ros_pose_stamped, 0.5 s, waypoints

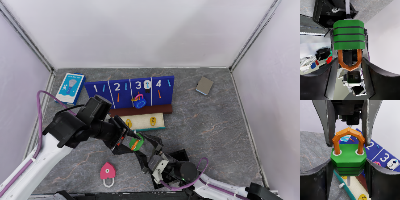R 216 13 234, 48 84 26, 72 -54 43, 58. L 201 25 277, 2 -62 -79, 71 -54 45, 46. Camera 56 -23 877, 47 -2 -88, -2 -100 1
right_pose: {position: {x: 0.2162, y: 0.0130, z: 0.2342}, orientation: {x: -0.443, y: -0.419, z: -0.759, w: 0.230}}
right_gripper: {position: 0.0579}
left_pose: {position: {x: 0.2011, y: 0.0255, z: 0.2766}, orientation: {x: 0.871, y: 0.367, z: -0.118, w: 0.306}}
left_gripper: {position: 0.0460}

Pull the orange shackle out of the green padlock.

right_pose: {position: {x: 0.2152, y: 0.0145, z: 0.2323}, orientation: {x: -0.444, y: -0.423, z: -0.756, w: 0.229}}
right_gripper: {position: 0.0163}
left_pose: {position: {x: 0.1902, y: 0.0280, z: 0.3010}, orientation: {x: 0.872, y: 0.363, z: -0.112, w: 0.309}}
left_gripper: {position: 0.0000}
